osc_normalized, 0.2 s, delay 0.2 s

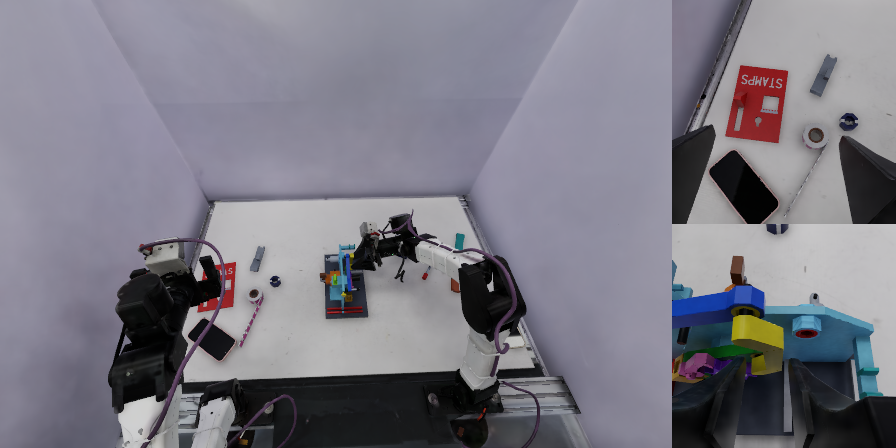R 377 -33 127, -3 96 -29, 100 2 -4, 33. L 239 359 323, 91 20 -37, 21 -98 -1, 94. Camera -55 41 878, 62 -2 -79, -4 -100 0

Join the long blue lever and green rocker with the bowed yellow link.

[0.017, -0.047, 0.014, 0.007, -0.015, -0.006, 0.31, 0.000, 0.000, 0.000, 0.000, 0.000, 0.000, -0.98]
